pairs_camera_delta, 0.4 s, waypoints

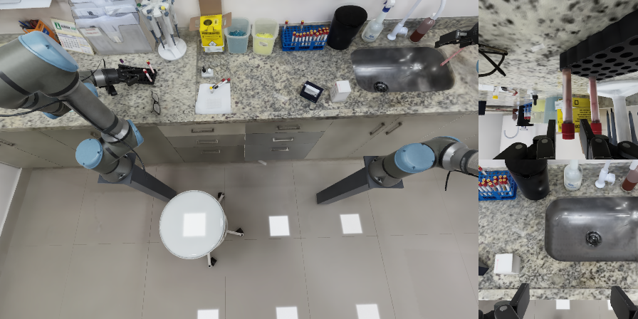R 763 -418 809, 0 -16 99, 100 0 0, 87. L -514 -449 1154, 77 -32 55, -53 -80 29, 29. Camera 1039, -1 -32 -95

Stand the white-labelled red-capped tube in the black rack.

R: position x=+0 y=+0 z=+0 grip=+1 | L: position x=-12 y=-2 z=-27 rotation rx=+0.1 ry=-0.2 rz=+0.1 grip=-1
